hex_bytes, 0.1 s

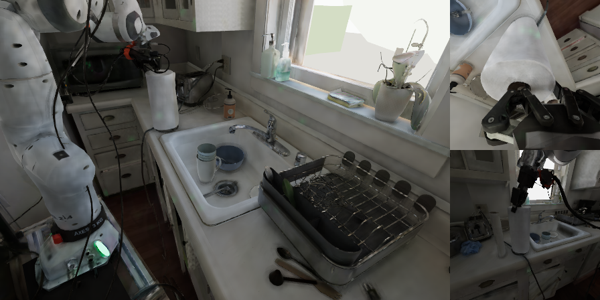R -353 269 1101, 5 91 40, -99 -1 15, 46. Camera 559, 0 54 84, 100 -1 0

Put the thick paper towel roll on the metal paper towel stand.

800800800800800800EC3
